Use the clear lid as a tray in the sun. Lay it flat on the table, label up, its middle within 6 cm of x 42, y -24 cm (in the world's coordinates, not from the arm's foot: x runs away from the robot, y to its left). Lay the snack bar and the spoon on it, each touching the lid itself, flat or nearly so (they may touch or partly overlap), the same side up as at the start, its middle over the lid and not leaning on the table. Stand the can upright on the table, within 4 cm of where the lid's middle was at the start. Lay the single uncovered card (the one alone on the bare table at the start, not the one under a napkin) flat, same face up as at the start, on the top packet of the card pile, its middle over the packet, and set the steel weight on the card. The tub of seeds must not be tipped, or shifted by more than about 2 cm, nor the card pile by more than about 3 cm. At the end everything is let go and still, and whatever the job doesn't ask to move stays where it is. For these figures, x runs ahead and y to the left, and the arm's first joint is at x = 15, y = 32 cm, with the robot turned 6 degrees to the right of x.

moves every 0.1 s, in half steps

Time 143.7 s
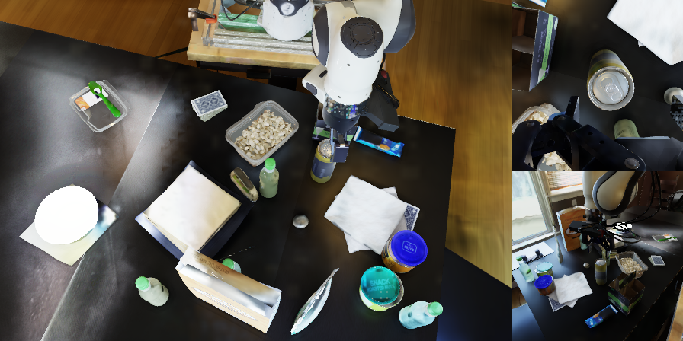C563 R545705367502600502501502400088e527568460

R498486503500504504500
R498486503
R498488503
R497488505
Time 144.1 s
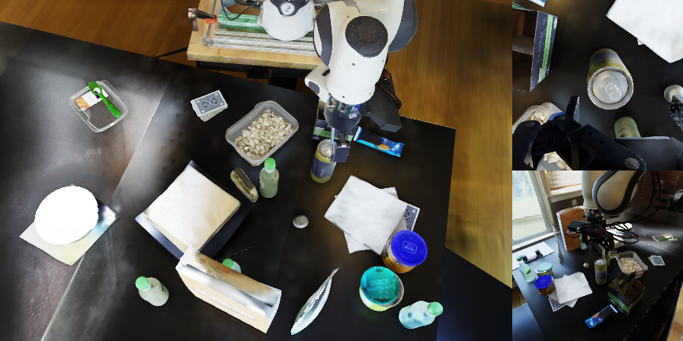C563 R545704367500600502500502400088e528568460

R497490505
R495494504
R495498504
R497502505
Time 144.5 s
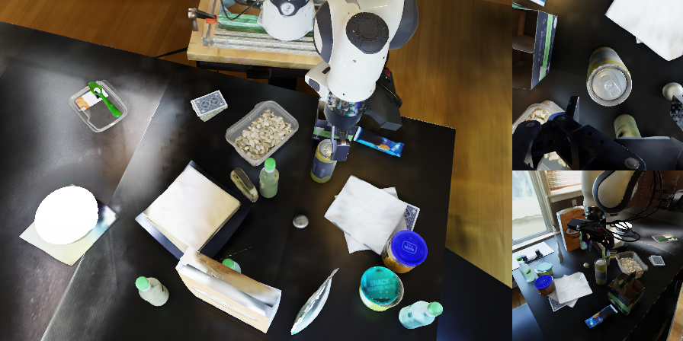C563 R544703367500600501499501400088e527568461

R499504506
R499504506
R500502504
hold
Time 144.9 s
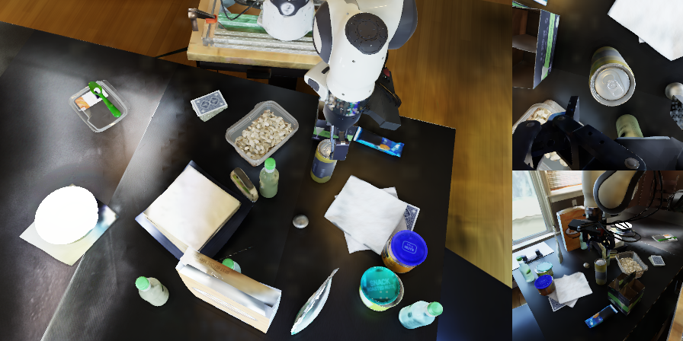C563 R544704368500600502499502400088e527568461

hold
hold
hold
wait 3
R502526501
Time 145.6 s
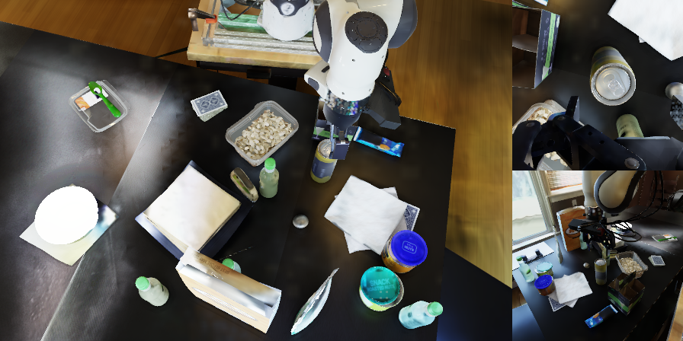C563 R544703368500600502499502400088e527568461

R501548505
R503570506
R502586504
R504592498
